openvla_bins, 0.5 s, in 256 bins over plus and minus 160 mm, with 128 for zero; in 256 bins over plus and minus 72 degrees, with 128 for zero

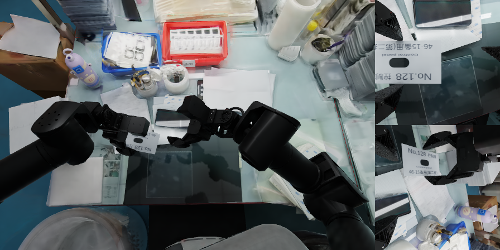R -55 -3 691, -70 -2 72, 30 -91 27, 92. L -180 57 750, 27 35 90, -21 93 -30, 77. Camera 849, -2 -29 -96

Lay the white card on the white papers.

128 128 128 128 128 128 255 162 92 118 128 136 133 180
